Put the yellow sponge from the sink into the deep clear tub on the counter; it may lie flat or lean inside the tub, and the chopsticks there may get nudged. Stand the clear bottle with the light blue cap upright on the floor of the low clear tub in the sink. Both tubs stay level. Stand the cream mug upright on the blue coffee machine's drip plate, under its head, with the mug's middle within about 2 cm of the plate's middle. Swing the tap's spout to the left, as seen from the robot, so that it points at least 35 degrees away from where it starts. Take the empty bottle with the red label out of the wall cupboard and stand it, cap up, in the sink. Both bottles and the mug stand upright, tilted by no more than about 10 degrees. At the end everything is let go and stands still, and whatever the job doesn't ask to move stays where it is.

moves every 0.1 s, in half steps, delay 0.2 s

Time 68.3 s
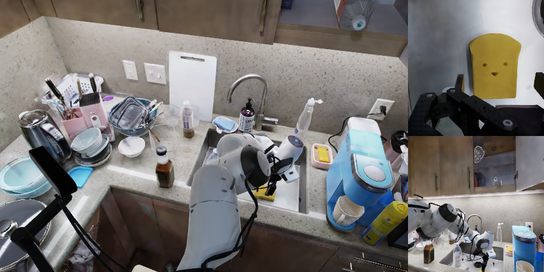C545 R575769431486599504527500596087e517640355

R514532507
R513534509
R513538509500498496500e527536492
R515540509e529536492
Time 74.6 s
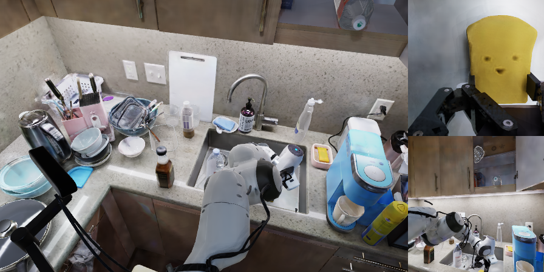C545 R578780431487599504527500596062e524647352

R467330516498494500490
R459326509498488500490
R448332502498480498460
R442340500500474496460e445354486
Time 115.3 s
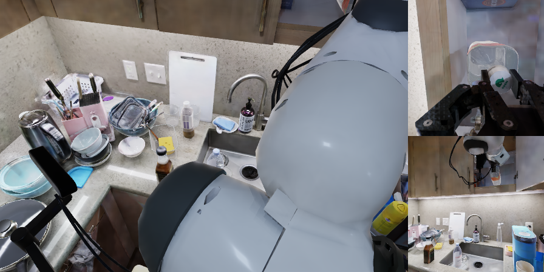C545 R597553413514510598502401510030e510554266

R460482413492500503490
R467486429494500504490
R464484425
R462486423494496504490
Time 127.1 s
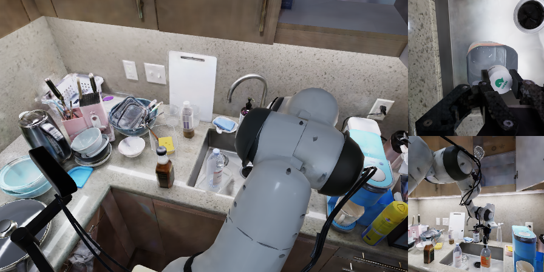C545 R579709421487599502526501597030e540584327

hold
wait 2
R500500500500500500540
R500500500500500500540
R500500500500500500540
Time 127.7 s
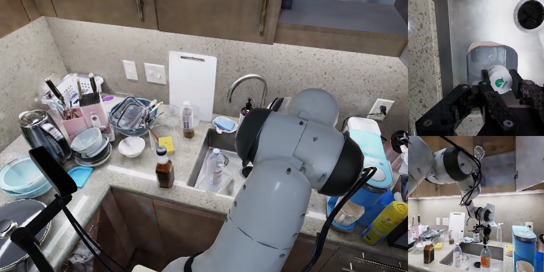C545 R579709421487599503526501597030e540584328

R500500500500500500540
R500470500500500500534
R500442500500500500521
R500410498500500500508
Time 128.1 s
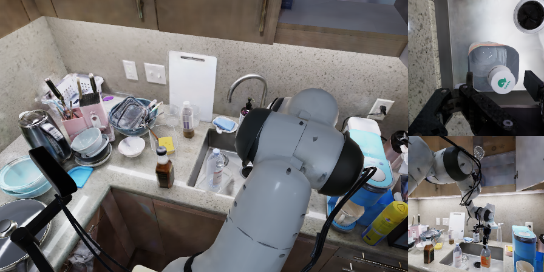C545 R579709421487599503526501597073e540584327

R498388494
R499398492
R497418490
R499452490
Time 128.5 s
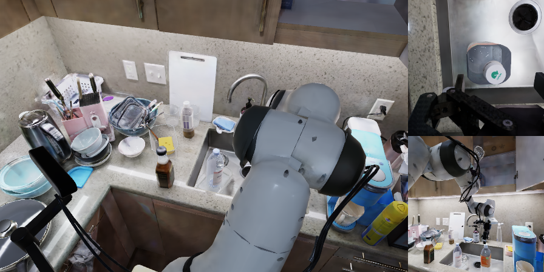C545 R579699422487599503526500597087e538581325

R499482492
R499498492
R499504492
R499504492
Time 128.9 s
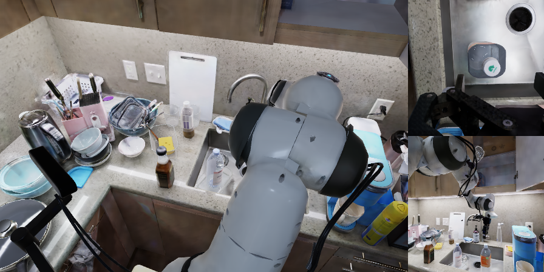C545 R579690422487599504525500597087e536577322

R499504492
R500504494
R500502494
R498502496
hold
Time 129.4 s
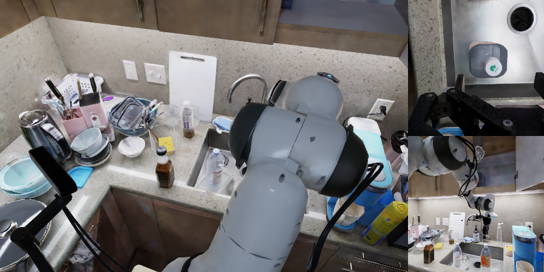C545 R579690422487599503525500597087e536577322

hold
hold
hold
hold
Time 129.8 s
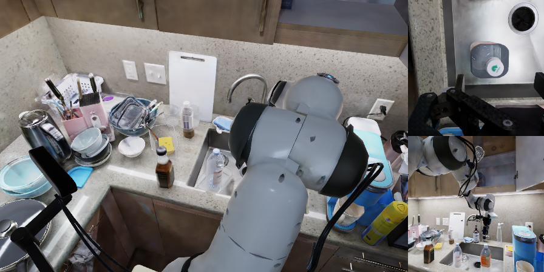C545 R579691421487599503526501597087e536577322

hold
hold
hold
hold
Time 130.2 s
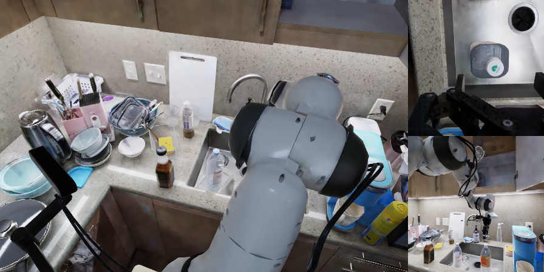C545 R579691421487599503526501597087e536577322

hold
hold
hold
hold
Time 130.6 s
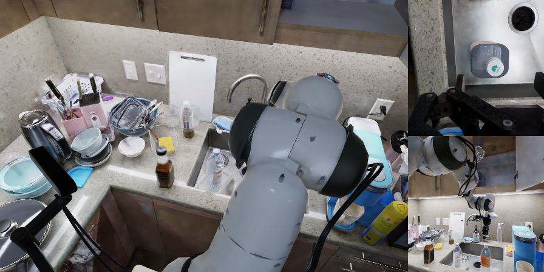C545 R579691421487599503526501597087e536577322

hold
hold
hold
hold
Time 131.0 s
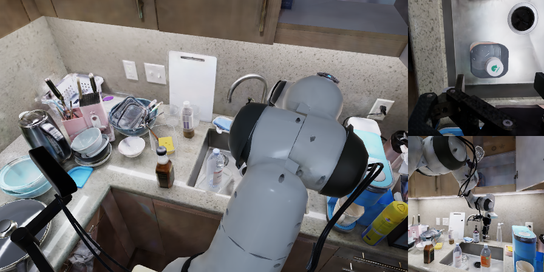C545 R579691421487599503526501597087e536577322

done
